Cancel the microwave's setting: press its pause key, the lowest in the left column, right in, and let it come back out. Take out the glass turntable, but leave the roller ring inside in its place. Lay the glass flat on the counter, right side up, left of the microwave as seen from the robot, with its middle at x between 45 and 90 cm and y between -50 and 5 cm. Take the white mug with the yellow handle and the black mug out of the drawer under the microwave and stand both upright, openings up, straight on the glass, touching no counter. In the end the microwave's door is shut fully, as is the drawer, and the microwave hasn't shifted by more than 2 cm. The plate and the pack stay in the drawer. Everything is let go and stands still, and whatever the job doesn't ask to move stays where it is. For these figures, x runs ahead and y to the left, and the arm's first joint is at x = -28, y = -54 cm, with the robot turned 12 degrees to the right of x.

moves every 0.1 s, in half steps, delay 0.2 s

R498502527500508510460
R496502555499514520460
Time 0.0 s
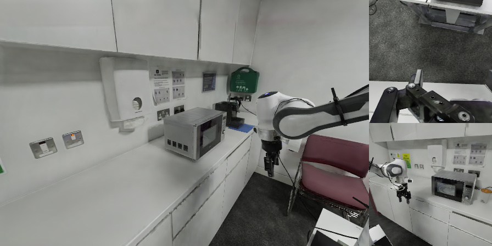C519 R598605387524597498435515425087e663507306

R494504582499522531460
R494506596495526537460
R492504584495522533460
R491502586495520533460
R485500591497520535460
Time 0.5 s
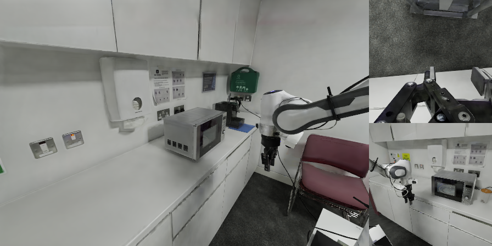C519 R598607398508600496425504434045e663506309

R486498581497518531464
R487498589497518531475
R486500595497520533484
R486498585499518531494
R490500593499518531500
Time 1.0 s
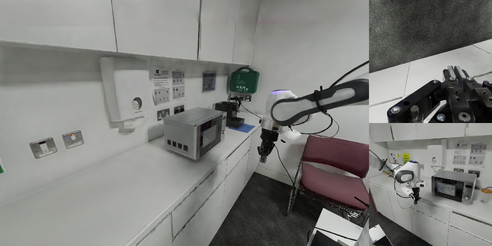C519 R597607412488599495418487445000e660505316

R490500597499520533500
R491498586498518529500
R492500594499518531500
R489500601499520533500
R489500591500518530500
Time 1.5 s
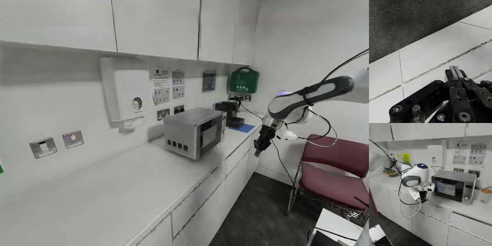C519 R596608426468595497415470457000e657504324

R490502597500518530500
R489502601501520532500
R487500591500516528500
R490502598500518530500
R487502605501520532500
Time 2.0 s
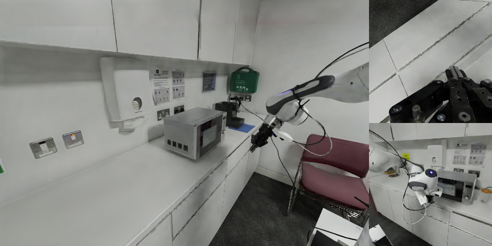C519 R595608441449586501418452469000e653505334

R490500593500518528500
R490502597500518528500
R491500600501518532500
R491498590500514528500
R496500596500516530500
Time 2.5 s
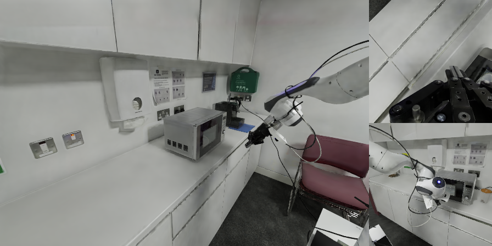C519 R593609456435575510425437481000e647507344

R495500602499518535500
R494498592500516530500
R496500598501518532500
R495500604501518534500
R494498592502516530500
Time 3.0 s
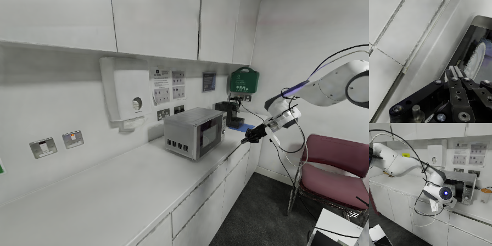C519 R592609471424562518436424491000e642511355

R494502598502518530500
R493500604501520532500
R492498592502516530500
R492500596503518532500
R493500602503520534500
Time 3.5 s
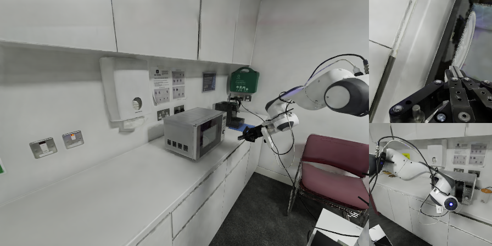C519 R592609486417547529451413500000e639517366

R494500592502516530500
R496500592502516530500
R495500590502516530500
R494498584502516528500
R497498571502512524500
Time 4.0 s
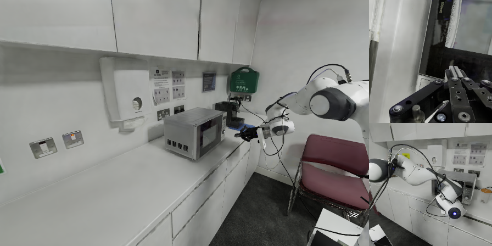C519 R591610500414531540468405505000e637524375

R497496561503510520500
R498494555503508518500
R497492549502508516500
R498492543502506516500
R498492539502506514500
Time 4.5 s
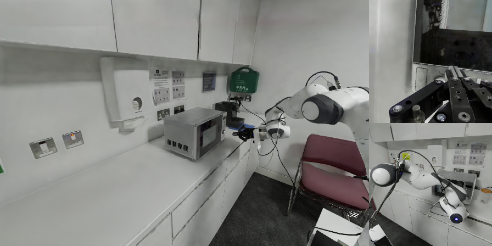C519 R591611509414522546479403507000e637529381

R499494536500506514500
R499494536500506514500
R499492535500506512500
R500492528500504510500
R499492522499502508500
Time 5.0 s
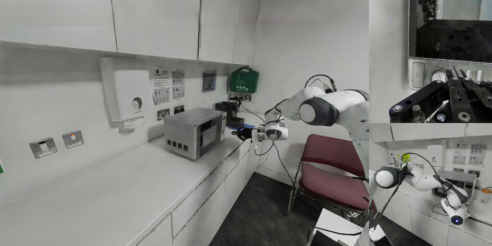C519 R590611513415517549484402507000e637532383

R501492518499502508500
R500492516499502508500
R500492514499502506500
R500492514499500506500
R502494512
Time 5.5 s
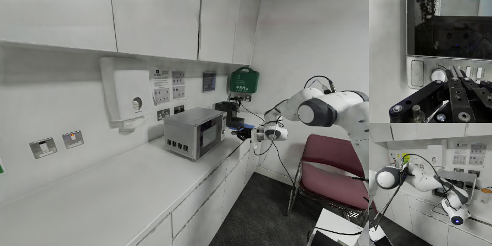C519 R590610515415516550486401507000e637533384

R501496508
R501500504
hold
hold
hold
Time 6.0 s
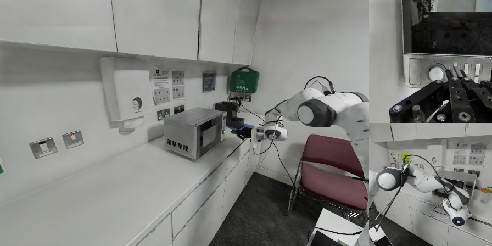C519 R591610516415514550488401508000e637534385

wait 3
R478498517
R459498534
R446500546
R443508551
R449512548
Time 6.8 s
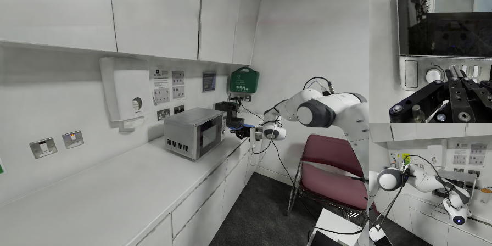C519 R587608519414513549489401507000e636536386

R458514543
R471512537
R478510532
R482508529
R483508525
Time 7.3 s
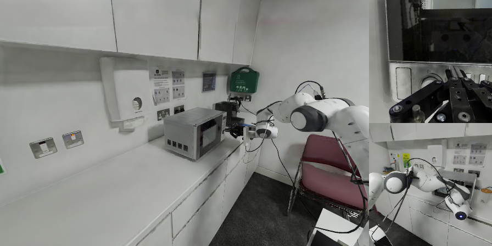C519 R579609524414513549489401507000e634541390

R481508523
R481508523
R481508523
R485508518
R488508516
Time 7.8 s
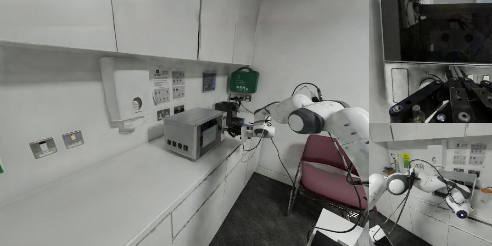C519 R576608527414513549489401507000e633543391

R488508514
R488508514
R488508514
R488508514
R488508514
R488508514
R488508514
R512508496
R535508477
R540508472
R550532470496502488500
R552550470493500481500
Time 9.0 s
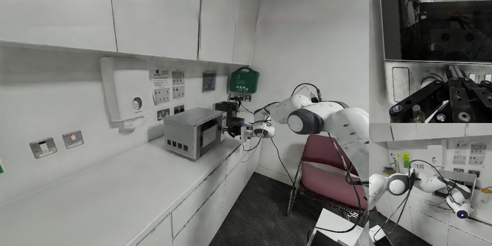C519 R578610527414513550489401509000e633544391

R546558471492498477500
R536574481490498471500
R527588494487498468500
R521596505484498464500
R490580526485498470500
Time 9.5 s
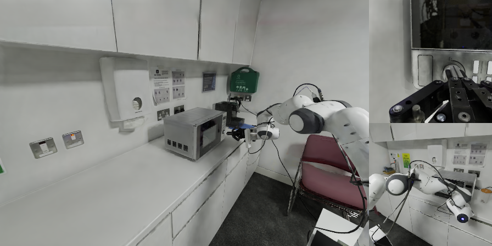C519 R586619525416523549481403513000e634544392

R461558548491498477500
R449536552495498482500
R451526548498500486500
R460520542498500488500
R469516537498500488500
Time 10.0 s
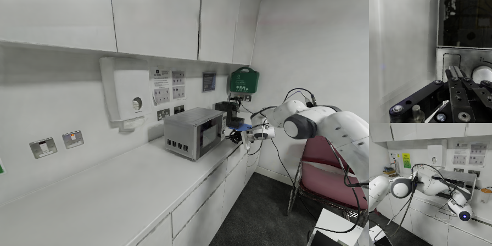C519 R581628530418533547472406519000e632551395

R482512529500500488500
R487510522500500490500
R488506516500500490500
R488504512501498492500
R513504492501498492500
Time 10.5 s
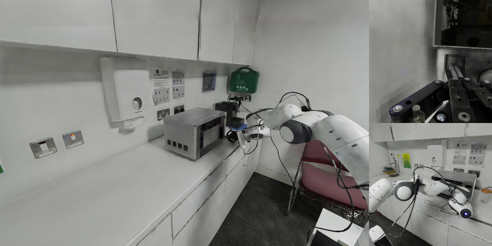C519 R579630533419535547471406520000e630556397

R536504472501498492500
R544502467501498492500
R555490447500498490500
R560474430500496488500
R565466418500496488500
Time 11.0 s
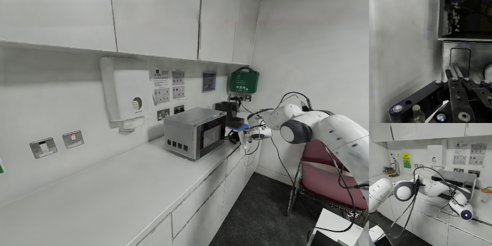C519 R583631533420536548471407521000e631553396

R546426418493498479500
R529392421488498472500
R505364428483502466500
R493350436478506463500
R487350439478508461500
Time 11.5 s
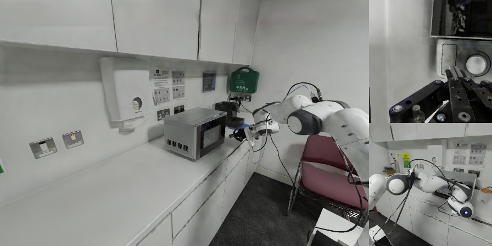C519 R591618526423545546462411525000e632541389

R490358445476510461500
R497364450478510461500
R501368455478512463500
R499366466478512463500
R494364471479510465500
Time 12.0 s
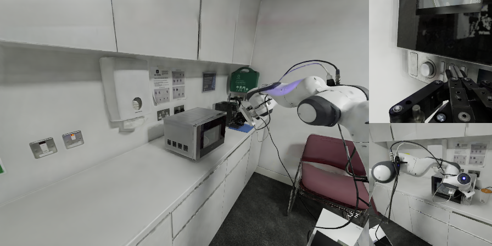C519 R586590518438567540445426538000e629528376

R472398490481508470500
R457434508486506476500
R451470524491504481500
R462496530493504483500
R469512535496502484500
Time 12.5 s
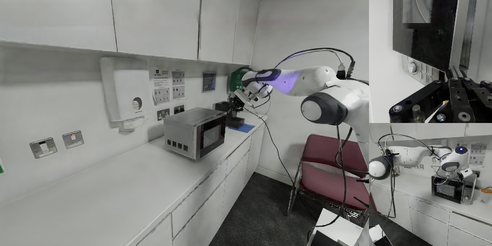C519 R578569515448578535438438548000e627526373

R476514532498502486500
R484510531500500488500
R490506526500500490500
R493504521501500492500
R494502517501500492500
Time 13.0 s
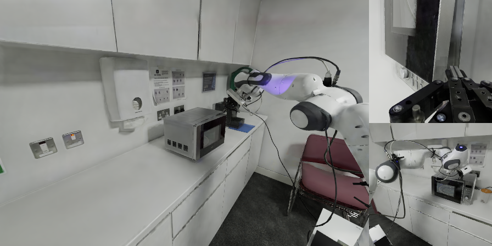C519 R571571519451581534436441549000e624533379

R492500515499500492500
R492500513499500494500
R492500513499500494500
R498500510501500494500
R501498508501500494500
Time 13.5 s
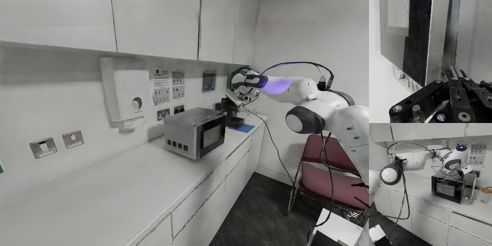C519 R568572521452581534436441550000e623536382

R505498505
R507496503
R509496503
R509496503
R506496501
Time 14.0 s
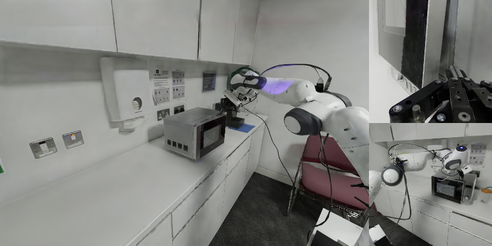C519 R568572522453581534436442550000e622538383

hold
hold
hold
hold
hold
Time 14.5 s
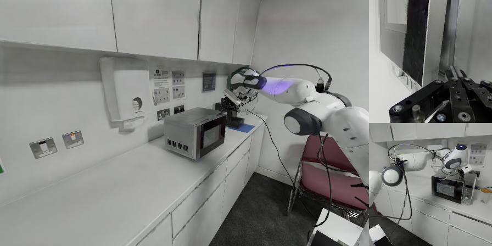C519 R569571522455582535434443549000e623538383

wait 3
R502522500
R502546498
R512548470500490500500
R522542442502482502500
R523526436502480502500
R527510413503476504500
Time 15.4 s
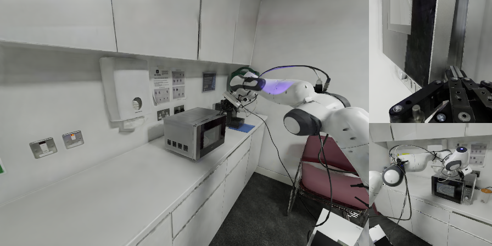C519 R569577522455583533433444549000e623537382

R527500397503474506500
R531498382503472506500
R523500397503478506500
R522504392503480506500
R521508386505478505500
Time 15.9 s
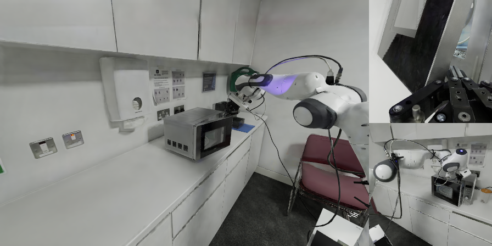C519 R574578510450583526427444540000e626528374

R524510377505476503500
R521510396505480503500
R518510390505480503500
R515510386505480505500
R512512377505476505500
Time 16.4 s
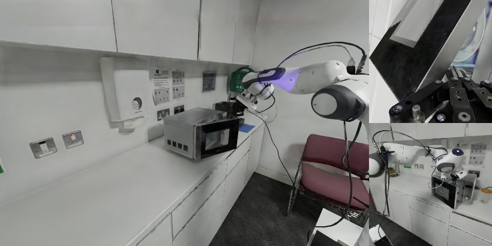C519 R577577496446582520424443531000e631518364

R511512395505482505500
R504512392507480505500
R499514387507478505500
R494514380507474505500
R497514399505480505500
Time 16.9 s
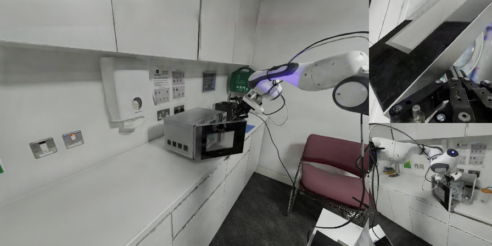C519 R577577481443581514422441522000e637512355

R491514396505480507500
R486514393505476507500
R479516384505474509500
R484516403505478507500
R475514403503476508500
